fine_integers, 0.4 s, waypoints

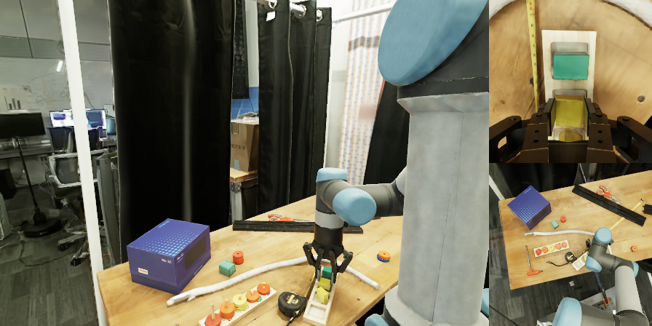R 365 -118 43, -4 8 -100, -94 -34 1, 28. Camera 53 473 536, 71 -66 -25, -69 -73 -3
36474,-11791,4317,-25307,17857,1171,2767

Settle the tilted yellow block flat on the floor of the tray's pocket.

36484,-11926,4242,-25305,17807,1179,45
